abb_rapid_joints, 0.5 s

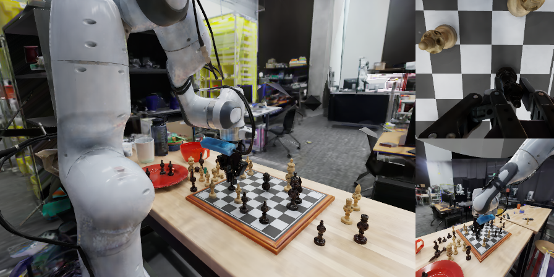R joints -1 3 15 -138 -1 142 15, 479 128 57, 0 1 -100, 0 100 1, 22. Camera -100 -405 431, 64 73 -26, 75 -66 -3
MoveAbsJ [-0.6,2.9,15.3,-138.0,-0.7,142.4,15.1], vmax, fine, tool0;
g_MoveTo 21.8;

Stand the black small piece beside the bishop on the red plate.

MoveAbsJ [0.3,-5.8,16.7,-135.1,2.4,130.4,14.9], vmax, fine, tool0;
g_MoveTo 0.4;
